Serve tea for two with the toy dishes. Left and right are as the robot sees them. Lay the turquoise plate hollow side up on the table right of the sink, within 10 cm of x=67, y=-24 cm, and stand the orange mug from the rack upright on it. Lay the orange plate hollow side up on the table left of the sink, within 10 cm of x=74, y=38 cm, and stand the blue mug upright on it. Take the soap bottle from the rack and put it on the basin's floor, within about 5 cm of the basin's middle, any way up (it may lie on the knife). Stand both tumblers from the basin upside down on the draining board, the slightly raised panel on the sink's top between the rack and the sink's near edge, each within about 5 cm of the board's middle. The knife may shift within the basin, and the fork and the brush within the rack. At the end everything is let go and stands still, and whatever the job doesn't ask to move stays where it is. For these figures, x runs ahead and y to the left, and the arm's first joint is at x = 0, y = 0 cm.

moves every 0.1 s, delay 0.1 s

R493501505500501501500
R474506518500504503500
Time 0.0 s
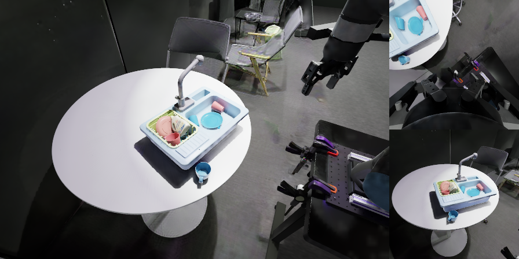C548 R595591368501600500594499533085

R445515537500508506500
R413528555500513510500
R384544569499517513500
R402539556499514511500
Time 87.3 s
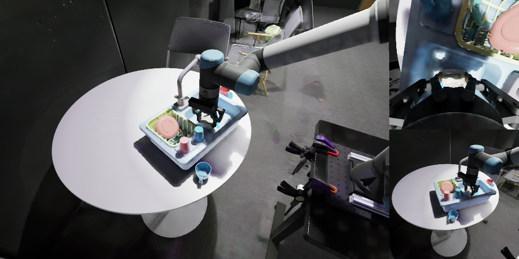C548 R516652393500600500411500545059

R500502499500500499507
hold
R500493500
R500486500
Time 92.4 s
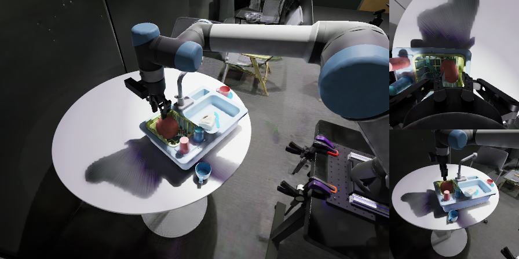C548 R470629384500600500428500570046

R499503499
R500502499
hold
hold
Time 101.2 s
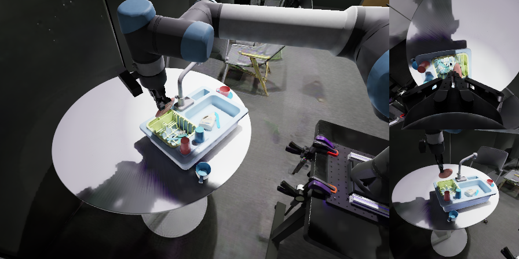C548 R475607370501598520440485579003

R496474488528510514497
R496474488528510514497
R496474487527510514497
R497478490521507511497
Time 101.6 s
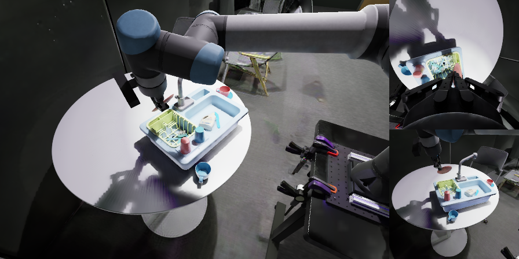C548 R474603367494590543449461577003

R498483493514505508497
R499488496508503505497
R500491498504501503497
R500493499502501502497
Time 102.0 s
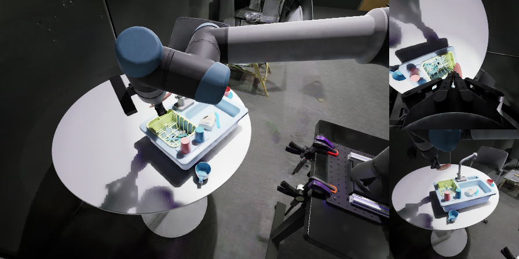C548 R473600365490583555456447573003

R501493499
R501494500
R501496500
R500498500
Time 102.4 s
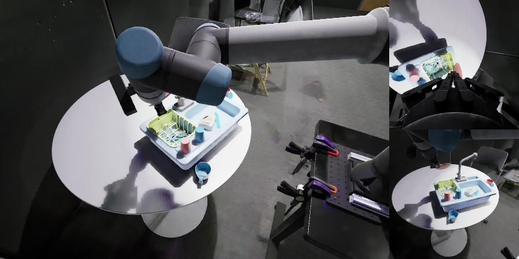C548 R473598365490582556457445572003

hold
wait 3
R497504498500500501497
R491512493501500503497
R481525485503500506497
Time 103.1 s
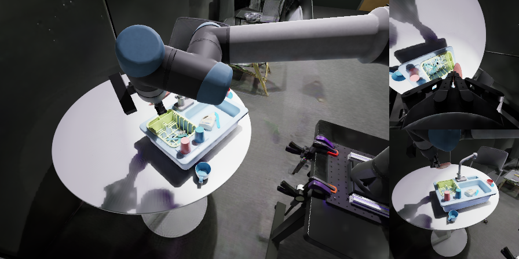C548 R473598365489582556458445572003

R471543474505500509497
R463560462507501513497
R459574450509501516497
R460585440510502519497
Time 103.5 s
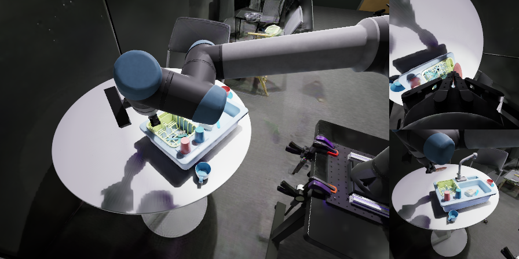C548 R467605360483579559462439570003

R464593431510502522497
R472597425509502523497
R481597423508502524497
R491594424506502524497
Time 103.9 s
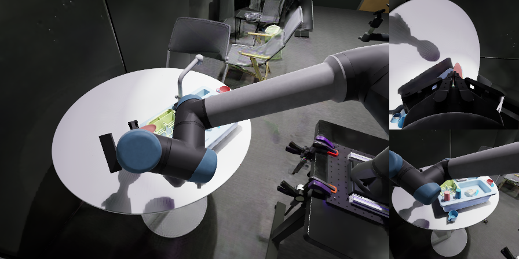C548 R458625344471570566475428565003

R500587428505501523497
R507577436504501521497
R511564447503501517497
R511549461502501513497
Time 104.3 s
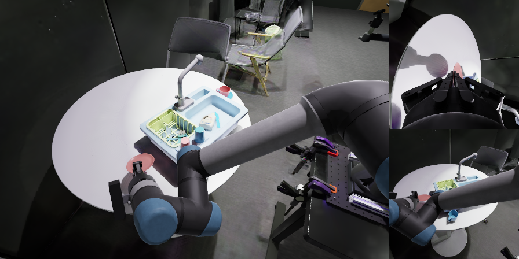C548 R456645327459560569491422562003

R509533475501501508497
R507522486501501504497
R505514493
R503510497
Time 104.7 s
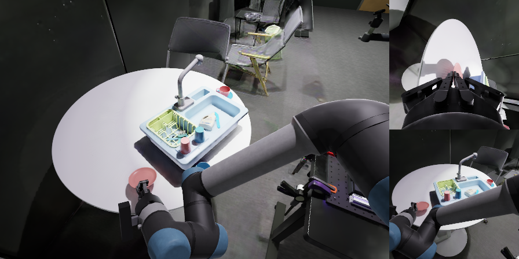C548 R458653319454555570498421561003

R502508498
R502507499
R502506500
R501504500
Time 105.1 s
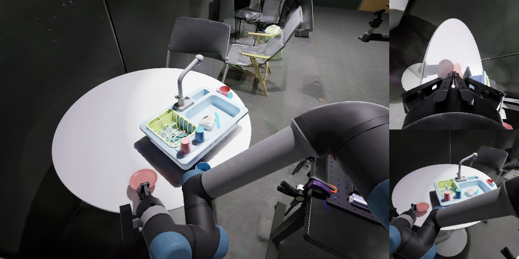C548 R458655319454555570499421561003

R501502500
hold
hold
hold
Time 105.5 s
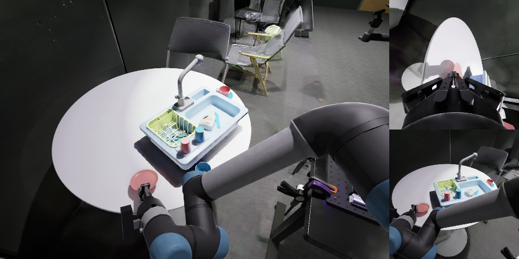C548 R458656319455555570498421561003

hold
R499502500
R499505501
R499509501
R499513500
R499511500
R499509500
R499507500
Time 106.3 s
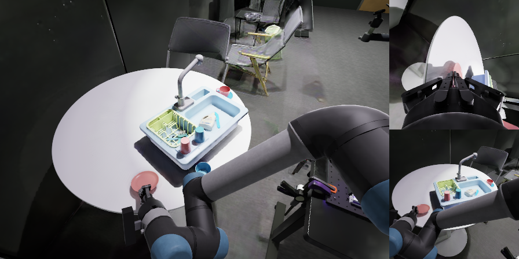C548 R459658319455555570498421561003

R499505500
R499503500
R499501500
R499501500500501500516
